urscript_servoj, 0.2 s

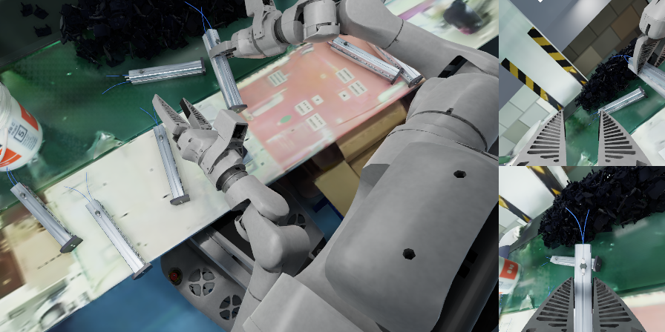R joints -95 -53 23 -131 124 -31 -55, 367 -297 149, 70 17 -69, -32 -80 -51, 33. L joints 78 16 69 -140 53 67 11, 303 -80 231, 96 -22 -17, -27 -66 -70, 63. Base. Camera -76 102 834, 23 -28 -93, -76 -65 0
servoj([-1.6639, -0.9205, 0.4048, -2.2925, 2.1606, -0.5360, -0.9616]) # right
rq_move(186) # right
servoj([1.3667, 0.2812, 1.2065, -2.4378, 0.9195, 1.1652, 0.1893]) # left
rq_move(122) # left
set_base([0.000, 0.000, 0.0000])

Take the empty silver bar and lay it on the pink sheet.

servoj([-1.7497, -1.0146, 0.4589, -2.3065, 2.2019, -0.5327, -0.9743]) # right
rq_move(255) # right
servoj([1.4745, 0.3154, 1.1151, -2.5023, 0.9094, 1.0981, 0.1711]) # left
rq_move(119) # left
set_base([0.000, 0.000, -0.0001])
